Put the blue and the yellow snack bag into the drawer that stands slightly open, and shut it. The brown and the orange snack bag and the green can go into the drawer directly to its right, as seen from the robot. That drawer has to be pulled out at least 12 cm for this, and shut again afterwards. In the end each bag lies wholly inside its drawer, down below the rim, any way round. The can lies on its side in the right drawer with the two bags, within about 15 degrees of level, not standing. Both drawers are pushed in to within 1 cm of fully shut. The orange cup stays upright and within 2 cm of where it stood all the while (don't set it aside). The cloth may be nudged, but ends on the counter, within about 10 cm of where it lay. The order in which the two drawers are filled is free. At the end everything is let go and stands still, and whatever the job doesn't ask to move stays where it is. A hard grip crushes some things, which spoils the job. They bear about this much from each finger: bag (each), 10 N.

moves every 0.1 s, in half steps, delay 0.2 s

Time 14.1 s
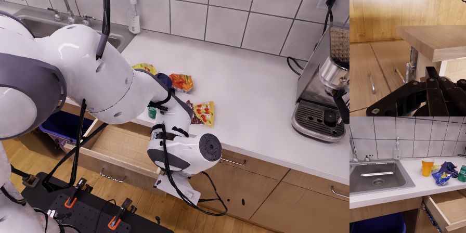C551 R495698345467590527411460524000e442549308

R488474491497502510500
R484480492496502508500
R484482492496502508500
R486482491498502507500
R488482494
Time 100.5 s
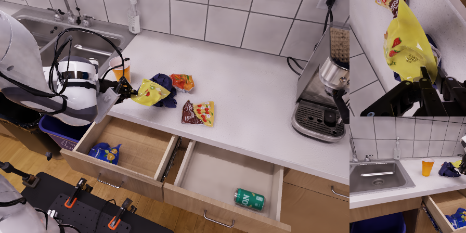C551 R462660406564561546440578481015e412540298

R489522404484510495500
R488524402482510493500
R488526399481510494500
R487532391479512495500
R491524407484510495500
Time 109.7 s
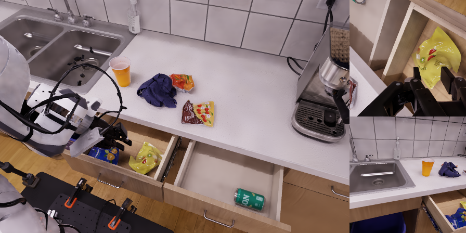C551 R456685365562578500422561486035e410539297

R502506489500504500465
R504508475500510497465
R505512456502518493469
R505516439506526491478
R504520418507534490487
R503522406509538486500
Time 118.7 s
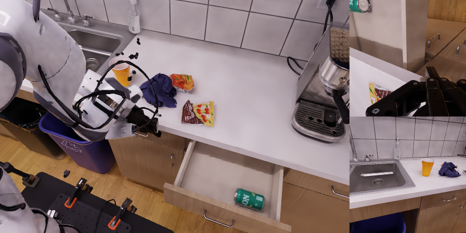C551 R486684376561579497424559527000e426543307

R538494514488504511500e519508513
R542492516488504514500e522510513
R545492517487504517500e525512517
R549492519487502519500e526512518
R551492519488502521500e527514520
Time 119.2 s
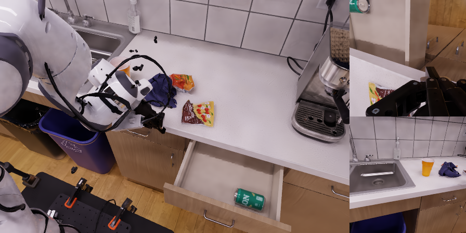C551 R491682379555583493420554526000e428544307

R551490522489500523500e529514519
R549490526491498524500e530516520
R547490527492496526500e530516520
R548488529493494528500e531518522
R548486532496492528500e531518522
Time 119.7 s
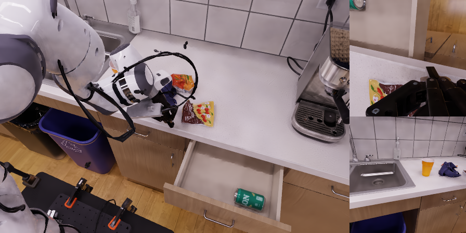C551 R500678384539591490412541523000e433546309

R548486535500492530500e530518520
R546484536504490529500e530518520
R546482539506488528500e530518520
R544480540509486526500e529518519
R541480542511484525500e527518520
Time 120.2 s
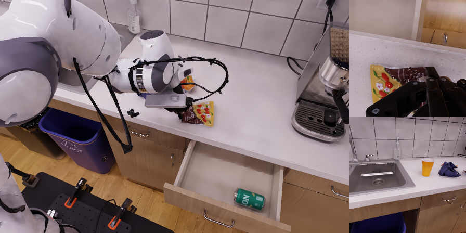C551 R507674391524597496405524520000e437548311

R538478542512482523500e527518520
R536478543514482522500e526518518
R534478542516482518500e525518517
R532478541516484515500e523518518
R528480539515484514500e522516516
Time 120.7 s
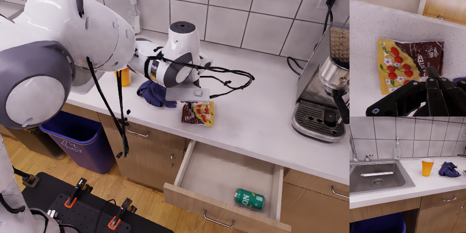C551 R517667400509599512401508510000e441550312

R523480535514486512500e519516516
R520484530511486512500e516514515
R515488527509488508500e515514514
R508492521506490508500e512512513
R502498516503492508500e508510511
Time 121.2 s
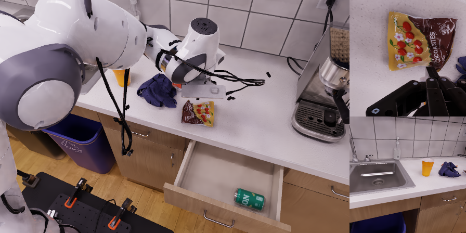C551 R523662406503597525400503503000e444552313

R494502509498494507500e505508511
R491506504496496505500
R490506503495498506500
R488508501495498506500
R488508501495498506500
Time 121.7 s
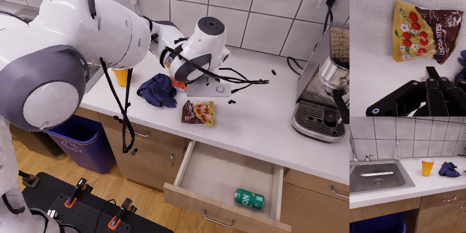C551 R525661407502596528400502500000e445552314

R492506503496498505500
R495504504
R498502504
R497500502
hold
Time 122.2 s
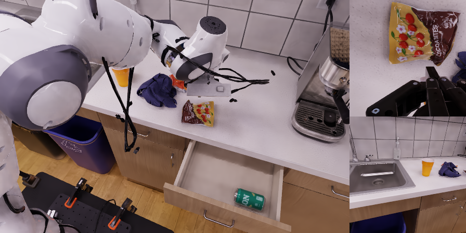C551 R524662408499597526400500499000e445553314

hold
hold
hold
R504510509500502500540
R505520521500502500540
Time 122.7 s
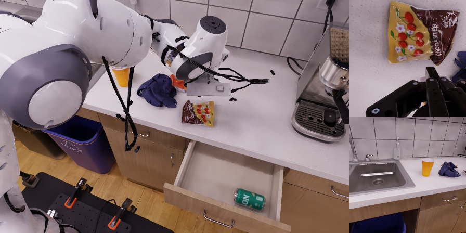C551 R523662408499597526400499499000e445553315

R511538539500504500540
R517554554500504500536
R525568568502506499528
R531574576500510497519
R531558562502510496510
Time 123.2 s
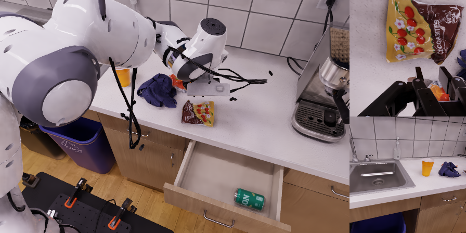C551 R524668413498597525400498498038e448557319

R529556553501510494500
R528556544501508494500
R526558535501508494500
R521562529501508494500
R520556520501508494500
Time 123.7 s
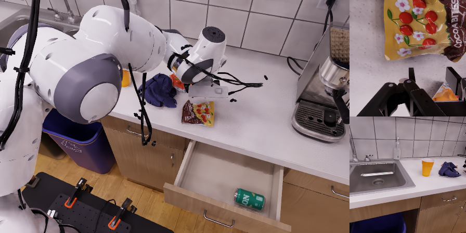C551 R525679421497597525400497499048e454565326

R516546515501508494500
R514528505502506493500
R512514496502506493500
R511504487502506493500
R507500480501508494500
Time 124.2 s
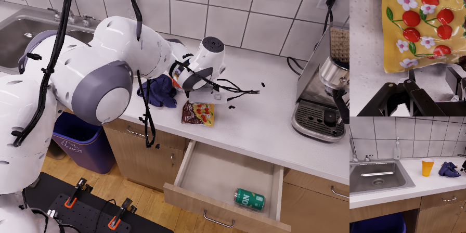C551 R526687423497597525400497500048e456570329

R504500462501510494500
R501500444501514494500
R496496426502518496500
R489496414500518497500
R485496415500518497500
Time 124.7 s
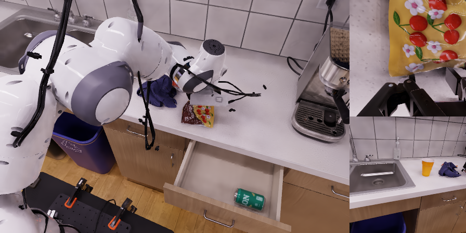C551 R529688419499597525400499503048e456569328

R481496420500516497500
R479496431500516497500
R478496439500514497500
R479496448500512497500
R481496457502510499500
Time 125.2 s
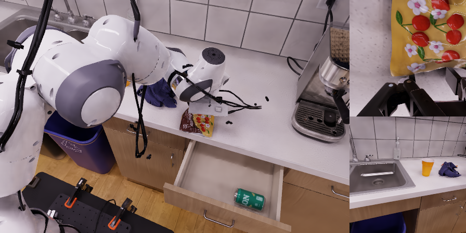C551 R528688408501597525400499509048e454564324

R483496460503510498500
R484496462503510498500
R484496462502510496500
R484496462500508497500
R485496466500508497500
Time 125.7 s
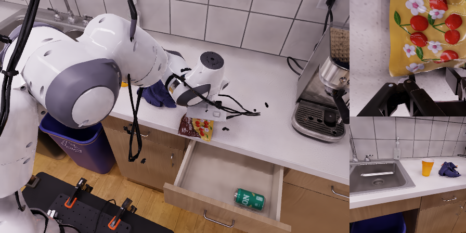C551 R528688404502597525401499512048e453562322

R487496472500508497500
R488496477502506496500
R489496481502506496500
R489494481502506496500
R490494483503506498500
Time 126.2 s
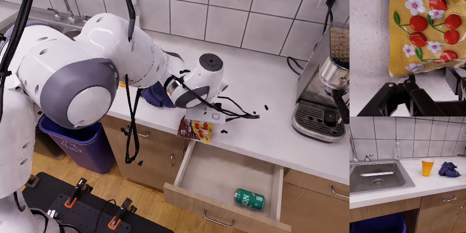C551 R527688402502597525401499513048e452561321

R488494484502506499500
R488494491
R490496497
R494498502
hold
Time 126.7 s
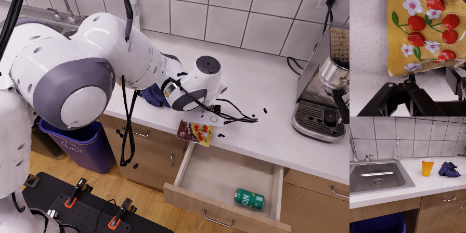C551 R526687400504597525401500516048e452559319

R502502503
R504502502
R506502501
R504502502
R504502502
R504502502
R504502502
R504502502
R504488505503502500494
R506472508504506502494
R505448511508512504500
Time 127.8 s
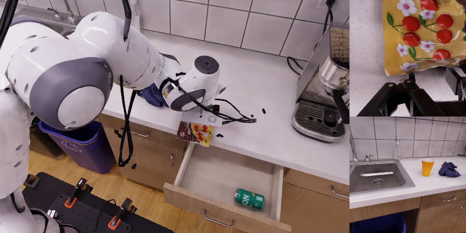C551 R525687400504597526401500516046e451558318

R505426514512518506500
R499416508517522510500
R493414500519526513500
R483436480521528519500
R473460463524530522500
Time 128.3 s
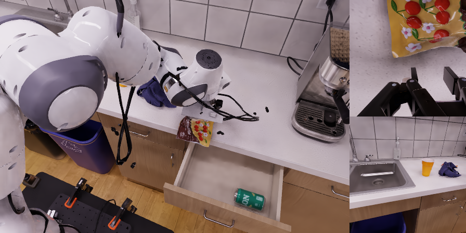C551 R529676403507594533404497527042e449556315

R467478448525534524500
R465488439527534523500
R468488436528534522500
R471486437529534519500
R471484437529534516500
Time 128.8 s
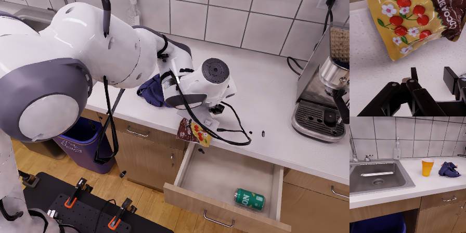C551 R527671396502588547415478547042e446551308

R472482438529536516500
R472482438529536516500
R473480440529536516500
R473480443529536516500
R473478446532534516500
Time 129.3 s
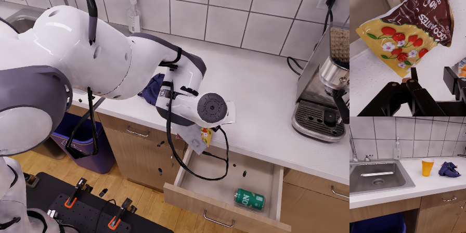C551 R525670385506579561433458561042e443547302

R472480451533532518500
R474482455535530521500
R476486458537528523500
R482490461539528523500
R487492462539528523500
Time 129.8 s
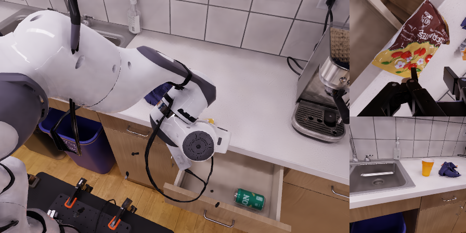C551 R522671376511570571454441566042e440545298

R490494463539528523500
R493494463540528520500
R496494464540530520500
R497496465540530520500
R500498466538530522500
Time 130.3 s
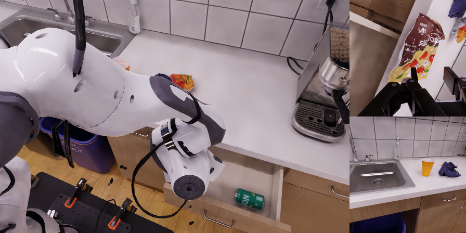C551 R519673367515555582482420557042e441545294

R503500470537528520500
R507502475534528520500
R510514490531522515500
R513522501524516509500
R516526505519510506500
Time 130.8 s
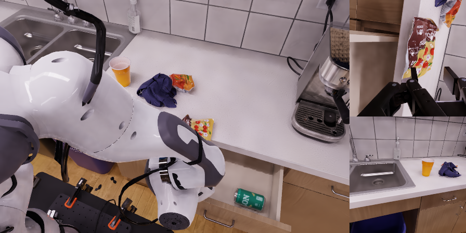C551 R517674361521543588500410543042e444546291

R519526506517508503500
R525516507513508498500
R531512505512508496500
R531510505511506495500
R531510505511506495500
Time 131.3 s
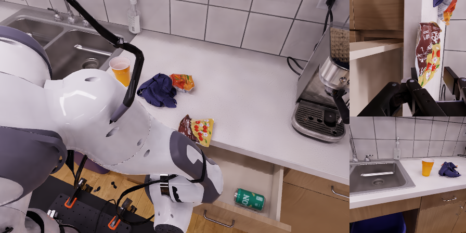C551 R516680362522537590510407536042e451549291

R531512505511506495500
R531514505510506493500
R531510505510506493500
R530504503508506491500
R530498500507506492500
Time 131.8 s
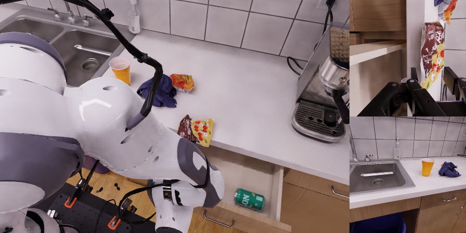C551 R516683363522535591511406533042e454552291

R529496499506506491500
R529492499506506491500
R527492500506506491500
R522496499504504492500
R513500501
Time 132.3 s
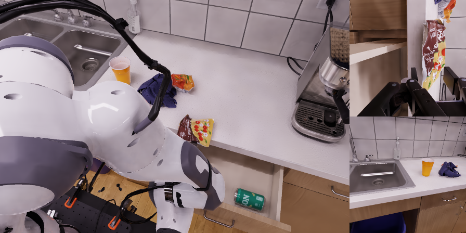C551 R518683363524532592510405531042e456553291

R506502501
R501502504
R498500504
R498500504
R497498502
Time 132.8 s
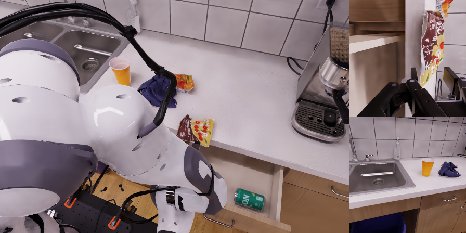C551 R520683362525531592508405529042e457554291

hold
hold
hold
hold
R500506503504502499500
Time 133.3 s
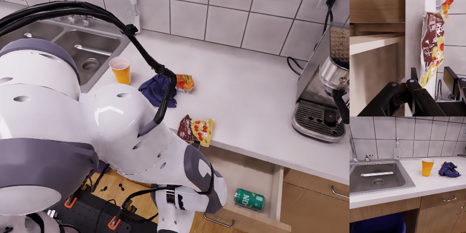C551 R520683363525531592508405530042e458554292

R499514506509502498500
R501522512515500497500
R502532516518500497500
R510528527515500497500
R516520535512502496500
R520508545512500496500
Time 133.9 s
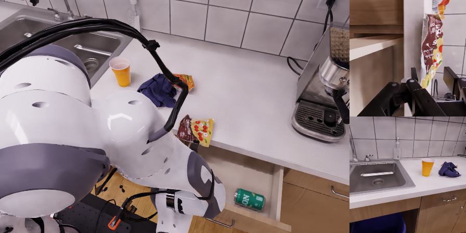C551 R519684365526525593507403524042e461556292

R517500550510500497500
R511498542508498497500
R507500537506498498500
R506500532506500498500
R507500530506500498500
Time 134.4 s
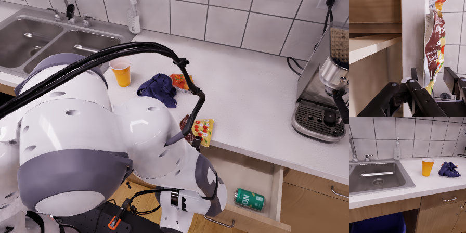C551 R522686372527519595505402518042e466561294

R505500526
R504492522506500498500
R503484518507500500500
R501486514506500498500
R500490510
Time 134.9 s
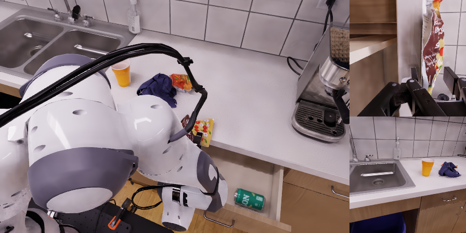C551 R523684375527516595505401515042e467562295

R498494507
R498496507
R498496507
R498496507
R498496504
hold
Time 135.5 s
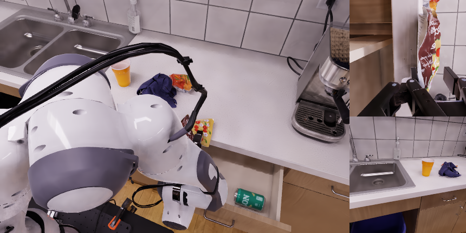C551 R523684376527515595504401514042e467562295

hold
R502500496
hold
hold
hold
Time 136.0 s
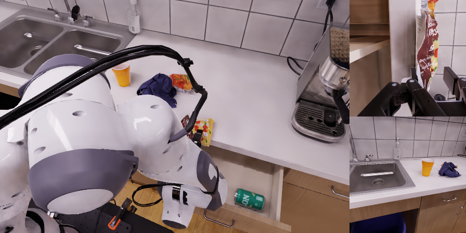C551 R524683376527514595504401513042e467562294

hold
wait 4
R500500500500498500477
R500500500500498500477
R500500500500498500480
R500500500500498500489
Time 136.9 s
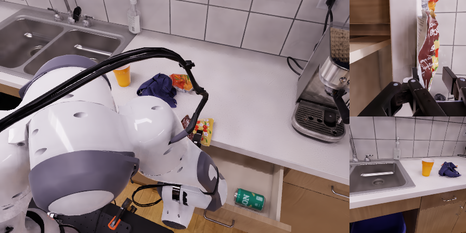C551 R523683376527514595504401513030e467562294

hold
hold
hold
hold
hold
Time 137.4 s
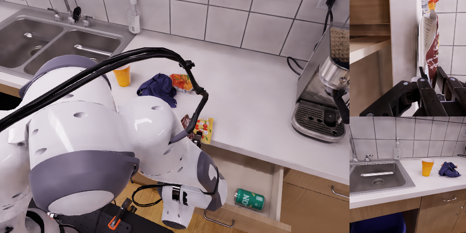C551 R523683376527514595504401513019e467562294

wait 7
R499490498
R499482498
R498472497
R498464494
R495456489
R491450484
R488458487
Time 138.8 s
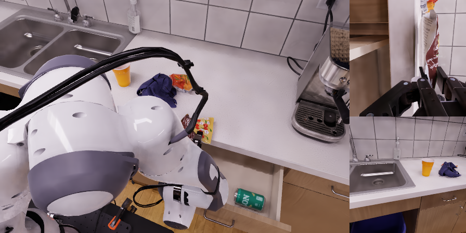C551 R524682376526513596503401513019e467562294

R483466487
R483476490
R483482490
R484484492
R484486492
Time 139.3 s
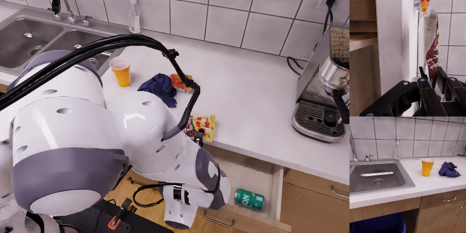C551 R524678375526513596503401512019e464559293

R488486494
R491488494
R498492497
hold
R502504499
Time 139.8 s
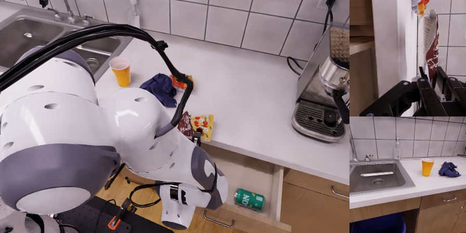C551 R522676374526513596504401513019e462557293

R503508500
R503510500
R504508502
R504506502
R504506502
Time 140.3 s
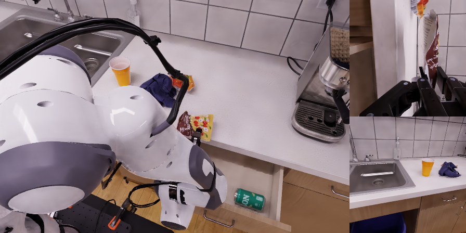C551 R522675374526514595504401513019e461557293

R504504502
R504504505
R504504505
R511502492496502501500
R519498481491502504500
R532492462482500506500
R540480446478500507500
R548470433470498507500
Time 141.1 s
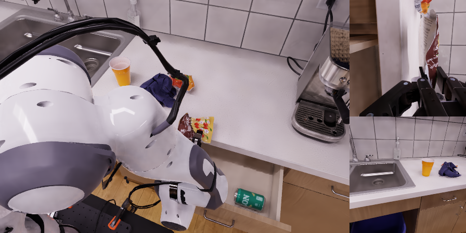C551 R524678372527519594506402518019e460556292

R550462423469500508500
R538464437473500507500
R536464437473500507500
R536470434472498508500
R536476437472498508500
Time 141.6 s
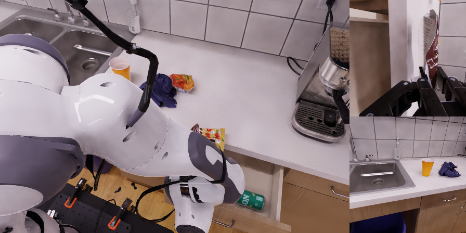C551 R533675360526535590510406534019e454551291

R544482435469498508500
R552490435465498510500
R542496452472498508500
R548514465480498507500
R554534473486498505500
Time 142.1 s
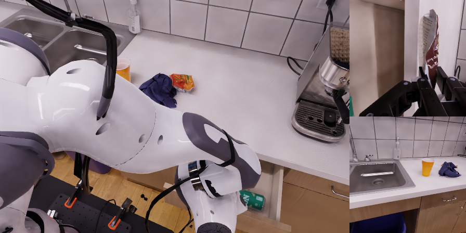C551 R542672346523556580516417554019e450549289

R557550476489498505500
R565570480489498505500
R569582486489498505500
R570584491489496505500
R572588500489496505500
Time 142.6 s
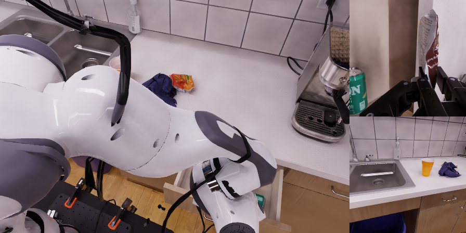C551 R551676340523562575517421559019e454551289

R572588504488496507500
R560576508489498505500
R555576524494498505500
R553578538495496504500
R546578556
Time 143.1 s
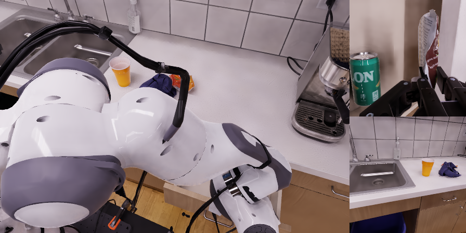C551 R562689338522567571519426564019e466561291

R542580568
R536578573
R530570572
R526552555
R521544546
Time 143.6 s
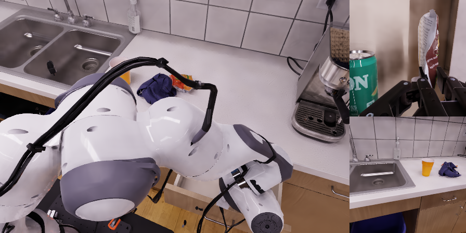C551 R569701348520569570519427566019e475572296

R521536539
R515528531
R512528531
R510530530
R510530530
